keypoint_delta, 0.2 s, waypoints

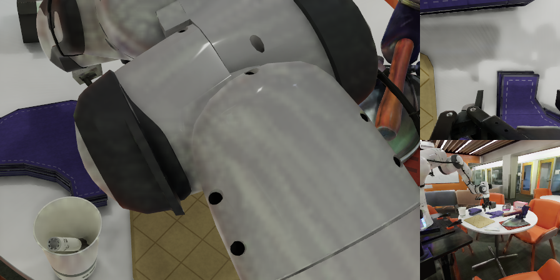R -41 834 723, 8 100 4, -21 -2 98, 87. Camera 871, 6 79 61, 100 -8 0

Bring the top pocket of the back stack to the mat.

R501516508489498496498503488
